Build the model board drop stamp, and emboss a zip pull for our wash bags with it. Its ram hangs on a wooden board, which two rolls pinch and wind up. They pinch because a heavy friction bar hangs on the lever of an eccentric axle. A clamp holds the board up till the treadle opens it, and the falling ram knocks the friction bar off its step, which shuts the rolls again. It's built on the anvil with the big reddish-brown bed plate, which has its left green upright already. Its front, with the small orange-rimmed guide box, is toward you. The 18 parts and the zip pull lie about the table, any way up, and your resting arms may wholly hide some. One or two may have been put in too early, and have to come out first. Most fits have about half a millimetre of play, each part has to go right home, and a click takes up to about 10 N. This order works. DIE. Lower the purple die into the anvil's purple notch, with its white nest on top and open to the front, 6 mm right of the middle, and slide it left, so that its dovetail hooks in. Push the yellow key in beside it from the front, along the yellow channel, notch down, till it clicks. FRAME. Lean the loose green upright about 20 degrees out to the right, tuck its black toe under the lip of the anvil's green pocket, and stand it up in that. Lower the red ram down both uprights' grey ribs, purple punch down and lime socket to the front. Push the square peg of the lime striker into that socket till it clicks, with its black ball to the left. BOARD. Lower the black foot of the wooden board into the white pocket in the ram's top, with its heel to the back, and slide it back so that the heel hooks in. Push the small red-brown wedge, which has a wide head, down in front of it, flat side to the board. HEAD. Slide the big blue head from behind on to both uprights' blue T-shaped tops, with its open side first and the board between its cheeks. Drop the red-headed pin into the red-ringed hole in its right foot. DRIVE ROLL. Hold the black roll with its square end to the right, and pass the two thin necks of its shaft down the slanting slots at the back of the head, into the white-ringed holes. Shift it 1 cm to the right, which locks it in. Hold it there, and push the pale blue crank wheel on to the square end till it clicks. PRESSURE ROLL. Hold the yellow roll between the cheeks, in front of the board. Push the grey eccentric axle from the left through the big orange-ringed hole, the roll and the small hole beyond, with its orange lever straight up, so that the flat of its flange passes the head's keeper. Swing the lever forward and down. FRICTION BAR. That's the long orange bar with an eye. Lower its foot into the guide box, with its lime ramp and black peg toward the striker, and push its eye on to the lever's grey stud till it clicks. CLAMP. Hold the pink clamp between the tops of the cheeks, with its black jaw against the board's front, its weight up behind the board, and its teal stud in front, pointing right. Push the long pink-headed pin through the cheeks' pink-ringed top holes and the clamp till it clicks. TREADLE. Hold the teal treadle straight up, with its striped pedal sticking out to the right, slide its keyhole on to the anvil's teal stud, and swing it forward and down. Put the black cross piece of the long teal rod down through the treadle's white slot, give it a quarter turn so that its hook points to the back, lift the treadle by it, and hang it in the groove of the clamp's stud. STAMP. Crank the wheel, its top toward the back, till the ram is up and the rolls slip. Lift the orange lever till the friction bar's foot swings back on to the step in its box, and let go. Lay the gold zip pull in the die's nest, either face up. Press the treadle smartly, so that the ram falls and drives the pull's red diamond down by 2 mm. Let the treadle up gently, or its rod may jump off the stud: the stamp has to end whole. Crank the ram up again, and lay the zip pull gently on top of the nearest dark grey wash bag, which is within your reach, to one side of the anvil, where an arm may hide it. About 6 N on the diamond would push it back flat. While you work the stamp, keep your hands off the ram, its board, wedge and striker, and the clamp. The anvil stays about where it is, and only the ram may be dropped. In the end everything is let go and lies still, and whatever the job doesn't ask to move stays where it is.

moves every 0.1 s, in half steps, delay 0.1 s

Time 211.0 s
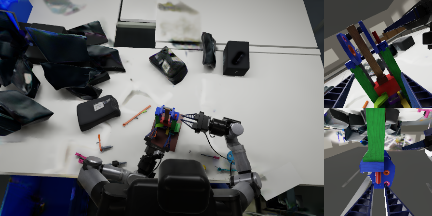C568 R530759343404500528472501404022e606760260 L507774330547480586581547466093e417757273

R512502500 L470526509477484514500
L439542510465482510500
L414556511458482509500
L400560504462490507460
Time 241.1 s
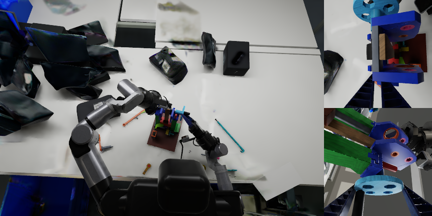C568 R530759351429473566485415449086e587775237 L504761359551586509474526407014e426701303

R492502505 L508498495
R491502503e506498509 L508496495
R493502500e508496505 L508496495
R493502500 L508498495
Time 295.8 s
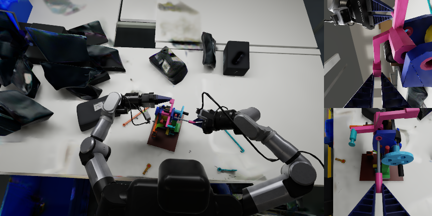C568 R544751333432571518527501596014e624688265 L517737360600496498504600507015e426738297

L500518500
L497514501
L497512501
L500512500
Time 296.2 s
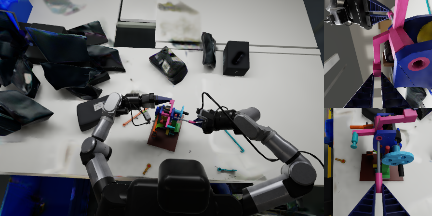C568 R544751333432571518527501596014e624688265 L517739360600496498504600507015e427739297

L500512500
L500508500
L498506499
L498504499
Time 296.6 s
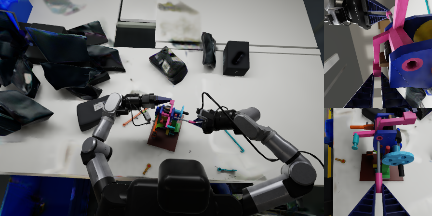C568 R544751333432571518527501596014e624688265 L517740361600496498504600506015e427739297

L498506499
L498504499
hold
hold
hold
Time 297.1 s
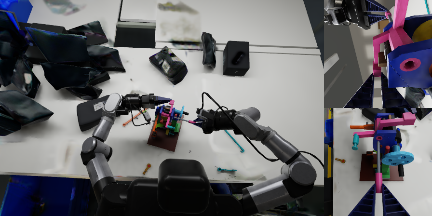C568 R544751333432571518527501596014e624688265 L517741360600497498503600506015e427740297

R496498502499502497490
R491498503
R490498501499498497490
R493502500
R494502501
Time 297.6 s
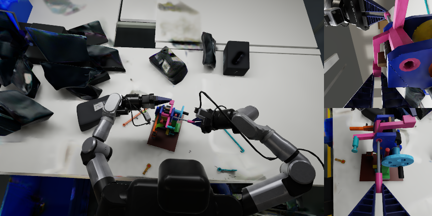C568 R542750334433572518527501596014e623688267 L517741360600497498503600506015e427740296

R493502503
R493502503
R493502503
R493500503
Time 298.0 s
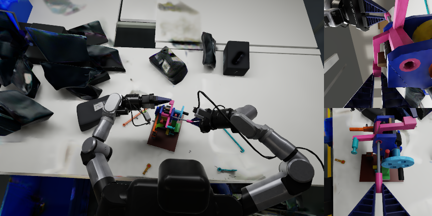C568 R541750334433572518527501596014e623688268 L517741360600497498503600506015e427740296

R492500502
R492500502
R492500502
R492500502
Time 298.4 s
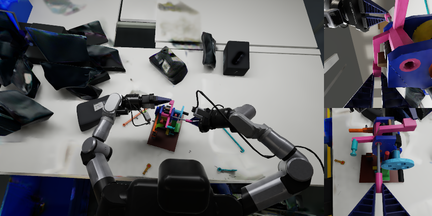C568 R539750335433572518527501596014e622688269 L517741360600497498503600506015e427740296

R492500502
R492500502
R492500502
R490500501
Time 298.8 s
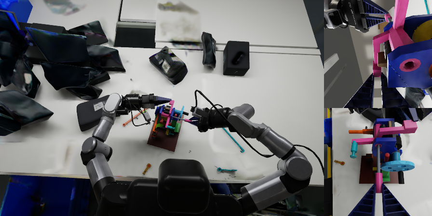C568 R538750335433572518527501596014e621688270 L517741360600497498503600506015e427740296

R489500502
R486500503
R483502504
R483502504
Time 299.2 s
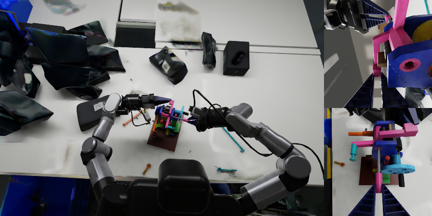C568 R536750336433572518527501596014e620688271 L517741360600497498503600506015e427740296

R486502503
R486500503
R492500502
hold
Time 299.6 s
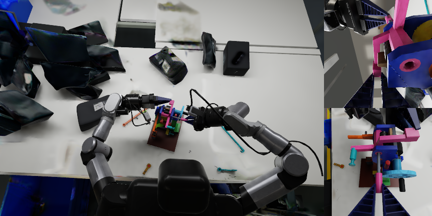C568 R533750337433572518527501596014e619687273 L517741360600497498503600506015e427740296

hold
hold
L500498500500500500514
L500494500500500500508
R496500499 L500494500500500500506
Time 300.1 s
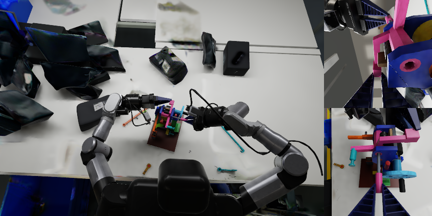C568 R533750337433572518527501596014e619687273 L517741360600497498503600506020e427740296

R490500501500502500490
R486500503
R488500504
R488500504
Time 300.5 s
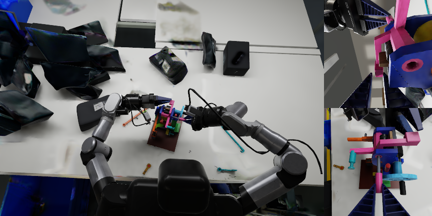C568 R531750337433572518528501596014e618687274 L517741360600497498503600506023e427739296

R488502504
R486500503
R488498504
R493500503
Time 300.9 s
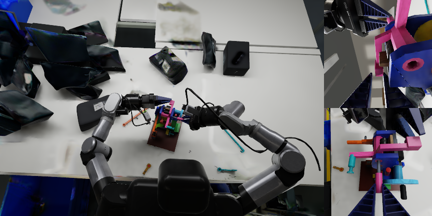C568 R528750338433572518528501596014e617687276 L517741360600497498503600506023e427739296

hold
R497500501
R493500500
R491500503
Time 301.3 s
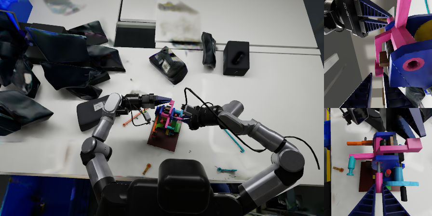C568 R528750338433572518528501596014e616687277 L517740360600497498503600506023e427739296

R491500506
R492500505
R492502502
R492500502
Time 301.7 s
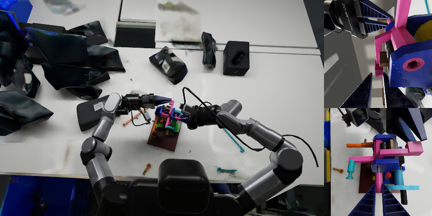C568 R526750339433572518528501596014e615687278 L517740360600497498503600506023e427739296

R492498502
R491498503
R491500503
R491502503
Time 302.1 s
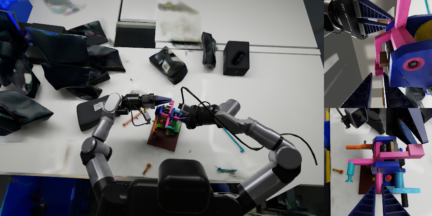C568 R524750339433572518528501596014e614687279 L517740360600497498503600506023e427739296

R492502502
R492500502
R490498501
R491498503
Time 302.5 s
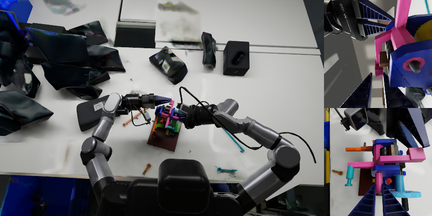C568 R523750339433572518528501596013e613687280 L517740360600497498503600506023e427739296

R492500505
R493500503
R493500500
R493500500
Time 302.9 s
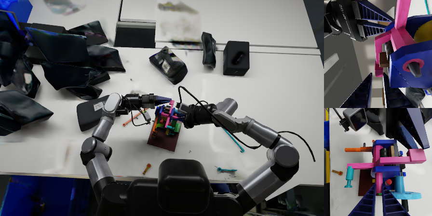C568 R522750340434573518528501596014e613687281 L517740360600497498503600506023e427739296

R493500500
R500500500
hold
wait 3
R498500499500500500514 L500500500500500500514
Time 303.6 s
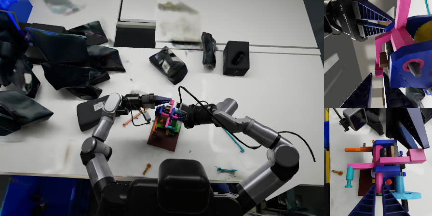C568 R522750340433572518528501596014e613687281 L517740360600497498503600506023e427739296

R498500499500500500512 L500500500500500500514
R500500500500500500509 L500500500500500500509
hold
hold
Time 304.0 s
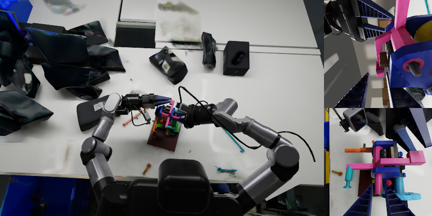C568 R522750340433572519528501596024e613687280 L517740360600497498503600506036e427739296

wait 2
R514486497 L476500501
R526470493 L450502501
R533462493 L435504505
R532462492 L436508503
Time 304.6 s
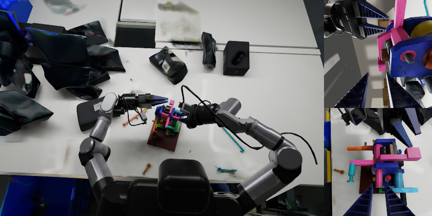C568 R526747339433572518528502596024e615686278 L511740360600497498503600506036e425738296

R536486492493510507500 L462504504
R542508494486522515500 L486504503
R548542496478532519500
R548558496475536524500
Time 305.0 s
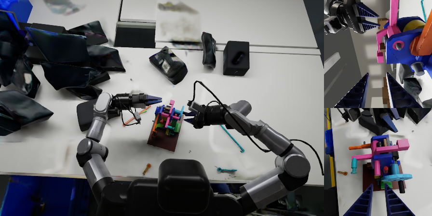C568 R533745338430568521537510592024e620686271 L505740361600497498503600506036e423738295

R547568495475538524500
R545568496475538524500
R542566491474540521500
R546568492475542520500
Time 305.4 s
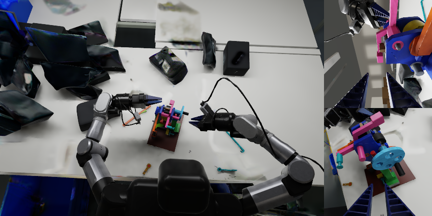C568 R542757338425560530557533576024e626691264 L505741360600497498503600506036e423738295

R542564487476542518500
R544566488476542518500
R541564484476544515500
R544566483475544512500 Le496490502
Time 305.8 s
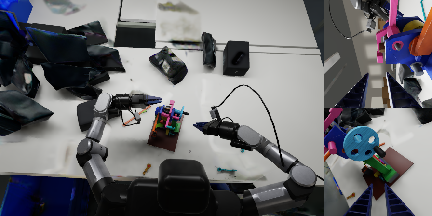C568 R550769336429555543570552549024e629694257 L504741360600497498503600506036e423738295

R540560478477544514500 Le496488502
R543562478476544511500 L502504501
R542560475476544508500
R541558474477546506500
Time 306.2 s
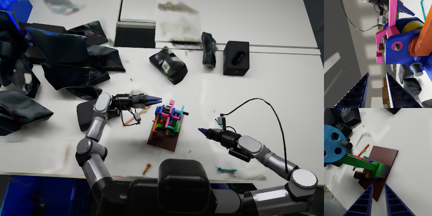C568 R559781333440558555575564515024e631696253 L504741360600497498503600506036e422737295

R541556470475546505500
R542556465475544505500
R543550466476544504500
R544552462475544502500
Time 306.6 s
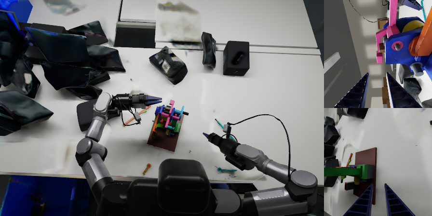C568 R568792328458566562572567479024e631696251 L505741360600497498503600506036e422737295

R545548460474544500500
R543546459473544497500
R541542455473542497500
R542540454472540496500
